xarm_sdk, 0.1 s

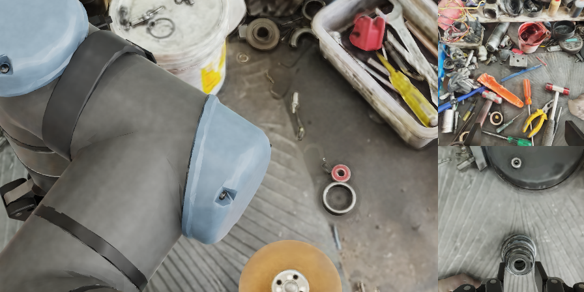R 545 -18 56, -1 0 -100, 14 -99 0, 34. L 372 359 427, 49 -1 -87, 0 -100 1, 88. Camera 283 -62 771, 37 -10 -92, -28 -96 -1
right.set_servo_cartesian([545.4, -18.3, 55.9, 179.9, 0.4, 8.0])
right.set_gripper_position(334)
left.set_servo_cartesian([371.8, 359.0, 427.2, 179.2, -29.2, 0.6])
left.set_gripper_position(849)

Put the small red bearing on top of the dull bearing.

right.set_servo_cartesian([544.3, -39.0, 75.5, 179.9, -0.4, 6.2])
right.set_gripper_position(405)
left.set_gripper_position(850)
